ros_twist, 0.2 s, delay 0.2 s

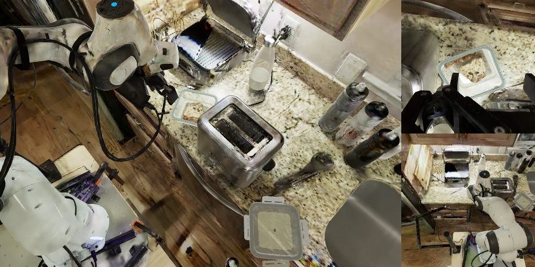R 428 82 259, 18 3 -98, -11 99 1, 78. Camera 196 -345 872, 32 35 -88, 73 -68 0

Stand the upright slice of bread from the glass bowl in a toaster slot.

twist: {linear: {x: 0.050, y: -0.016, z: -0.073}, angular: {x: 0.09, y: -0.08, z: -0.69}}
gripper: {position: 0.078}
